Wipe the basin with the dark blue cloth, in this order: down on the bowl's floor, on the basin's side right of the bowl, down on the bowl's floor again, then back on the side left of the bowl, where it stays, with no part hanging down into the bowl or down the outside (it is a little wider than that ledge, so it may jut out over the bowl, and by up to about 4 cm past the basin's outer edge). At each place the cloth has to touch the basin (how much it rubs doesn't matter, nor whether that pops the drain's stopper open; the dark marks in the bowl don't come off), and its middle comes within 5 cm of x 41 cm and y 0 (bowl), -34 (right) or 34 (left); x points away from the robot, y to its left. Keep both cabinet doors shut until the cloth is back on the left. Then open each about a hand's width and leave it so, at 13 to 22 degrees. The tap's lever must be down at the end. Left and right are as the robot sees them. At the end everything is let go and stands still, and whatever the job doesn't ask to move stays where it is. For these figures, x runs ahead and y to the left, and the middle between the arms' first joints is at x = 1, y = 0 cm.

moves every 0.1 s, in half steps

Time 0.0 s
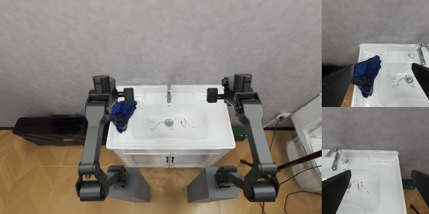C559 R568662369499565576600500501086 L443660370497564577600499504087

L498508507498502501500
L490530525493504505500
L479564546486508508500
L464596563478514510500
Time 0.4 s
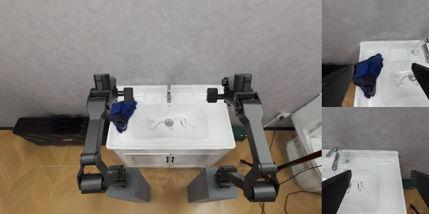C559 R568662369499565576600500501086 L440669376498569572600503501087

L452624571476518509500
L443648569473520508500
L436666556472520506500
L431672539475522501500
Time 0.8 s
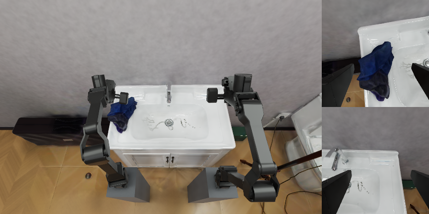C559 R568662369499565576600500501086 L428699388504581558599506486087

L436670522478522498500
L442658505482520496500
L453634494485516495500
L466602489490512495500
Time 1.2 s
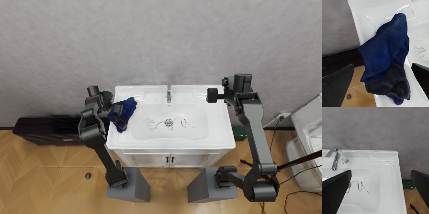C559 R568662369499565576600500501086 L417729389513587547596500473087

L480562493495508498500
L494524496
L499504498
hold
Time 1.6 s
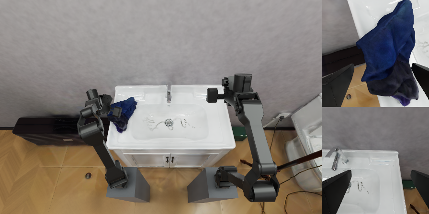C559 R568662369499565576600500501086 L415734388515588545596499471087

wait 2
L504516516
L509554546500504500500
L516588566
L517580556500504500500
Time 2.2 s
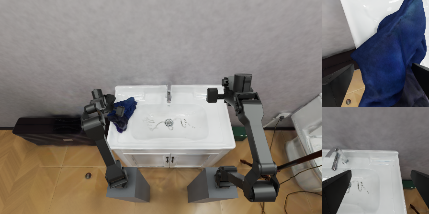C559 R568662369499565576600500501086 L418746396516588545595499469087

L510540526
L500510506
hold
hold
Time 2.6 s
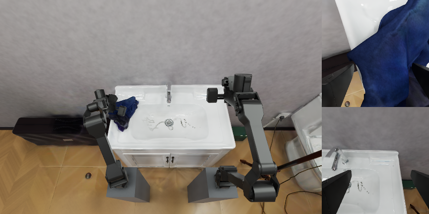C559 R568662369499565576600500501086 L418749398516588545595498468087

hold
hold
L500500500500500500460
L500500500500500500460
L498500501500500500460
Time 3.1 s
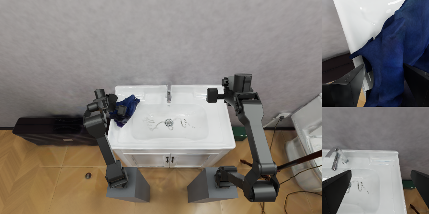C559 R568662369499565576600500501086 L419748399518587546594498467046

L497502499500500500460
L496508495498500501462
L496508495498498501467
L496508495498498501468
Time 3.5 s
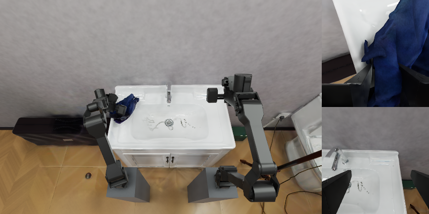C559 R568662369499565576600500501086 L419748400518587546594498467033

L496506495498498501468
L496506495498500501468
L495494493
L496482495
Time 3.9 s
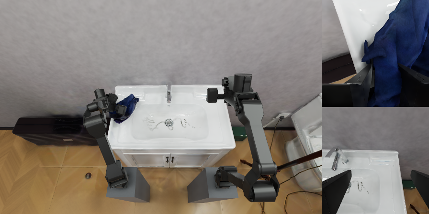C559 R568662369499565576600500501086 L419747399518587546594498467033

L505464496
L513448500
L526436501
L539432500
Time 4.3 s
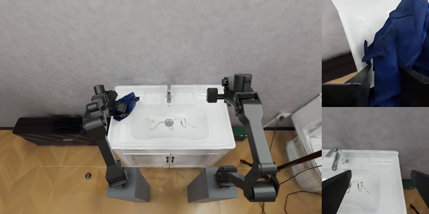C559 R568662369499565576600500501086 L422737398517588545595499467033

L526458501
L509484501
hold
hold
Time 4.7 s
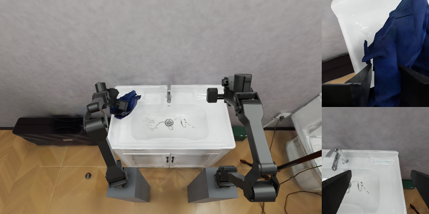C559 R568662369499565576600500501086 L424734399517588545595498468033

hold
hold
hold
hold
hold
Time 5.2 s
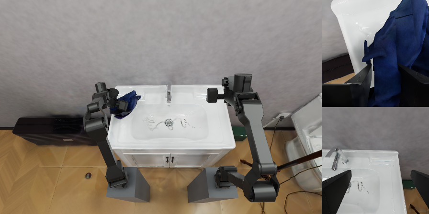C559 R568662369499565576600500501086 L424734399517588545595499468033

hold
hold
hold
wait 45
L510506498
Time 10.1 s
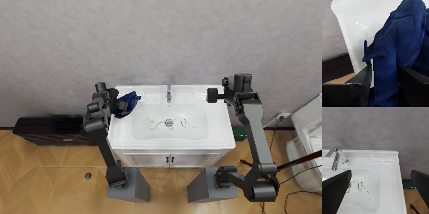C559 R568662369499565576600500501086 L424734399517588545595499468032

L518512497
L526516496500502500490
L526516496500504500490
L525516497
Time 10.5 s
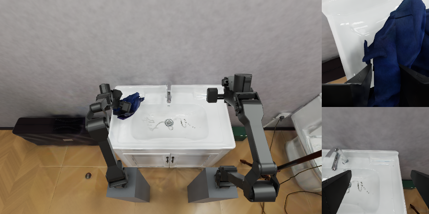C559 R568662369499565576600500501086 L429736398518588545594499466032

L524518495500502500490
L526516496502502499490
L523514498
L522514496500504500490
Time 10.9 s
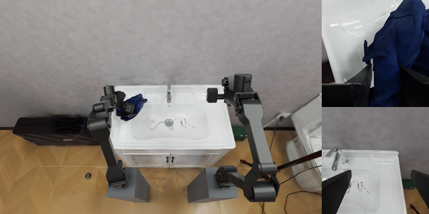C559 R568662369499565576600500501086 L434739397519587545593499464032

L524514495
L526518495
L526518496502504499490
L526518496
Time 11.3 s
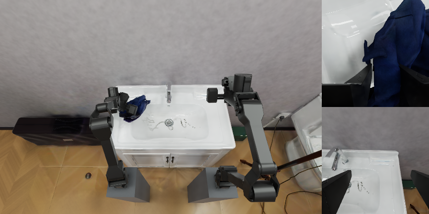C559 R568662369499565576600500501086 L439742397520587546593499463032

L526518495
L526516496500502500490
L522516496
L522516496500504500490
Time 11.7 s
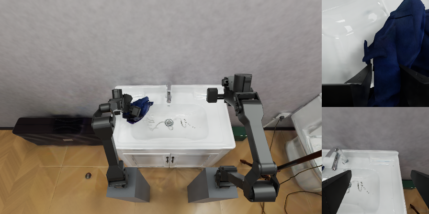C559 R568662369499565576600500501086 L444745396520587546592499461032

L524516495
L524516495502502499490
L526518495502504499490
L524520495
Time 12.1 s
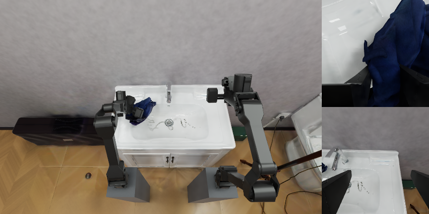C559 R568662369499565576600500501086 L449748395522586546591499459032

L524518495
L526520495500502500490
L523520493
L523520493500504500490
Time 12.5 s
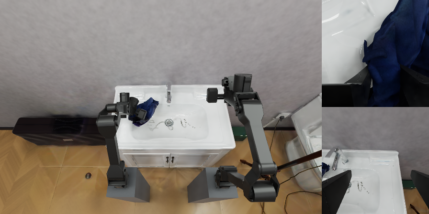C559 R568662369499565576600500501086 L453750395523585547590499457032

L525518493
L527520492500504500490
L525522493
L525522493
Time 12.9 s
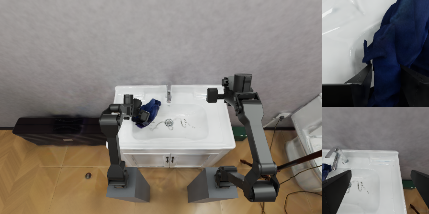C559 R568662369499565576600500501086 L458754394524585546589499455032

L525520493499502498490
L525520493499504498490
L523520493
L523520493
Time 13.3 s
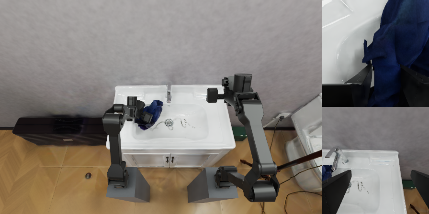C559 R568662369499565576600500501086 L463757392525585546589499454032

L526520495500502500490
L523520493
L526518495500504500490
L526518495
